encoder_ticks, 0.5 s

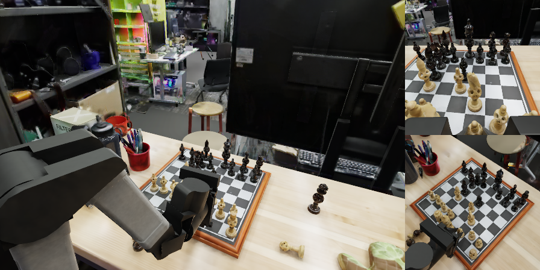R joints -22 93 26 46 -24 -8, 383 -83 62, 94 6 -33, 6 -100 -2, 18. Camera -73 -256 566, 81 33 -49, 39 -92 3
1802,3106,2347,2568,1776,1960,18

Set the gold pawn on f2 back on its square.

1801,3107,2344,2578,1774,1963,12
